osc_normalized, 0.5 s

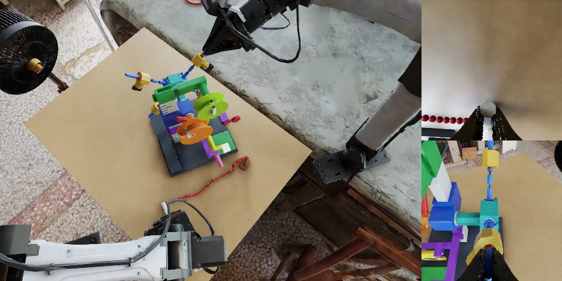R 298 -96 249, -6 86 -50, 100 5 -2, 8. L 11 110 17, 49 5 -87, -15 99 -3, 10. Camera -83 15 709, 36 -10 -93, -32 -95 -2

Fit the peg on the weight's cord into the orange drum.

[0.000, 0.000, 0.000, 0.000, 0.000, 0.000, 0.92, -0.003, 0.000, 0.015, 0.006, -0.002, 0.000, 1.00]
